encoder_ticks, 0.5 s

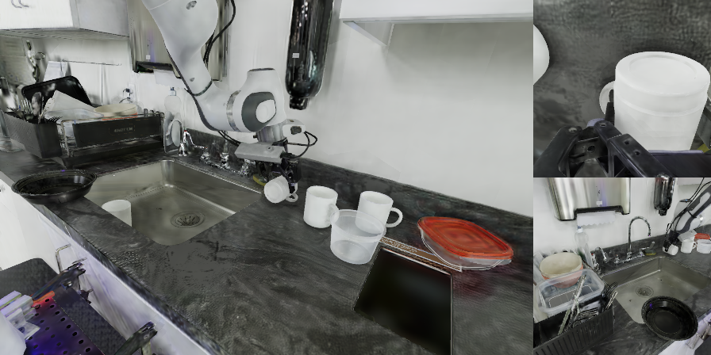R joints -3 28 -6 -113 -6 156 -3, 673 -117 39, 25 -14 -96, 3 99 -14, 68. Camera 16 -456 360, 80 48 -37, 54 -84 8
2011,2366,1982,761,1981,3825,2009,68

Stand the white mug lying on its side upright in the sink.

2090,2169,1893,592,1894,3771,2241,28
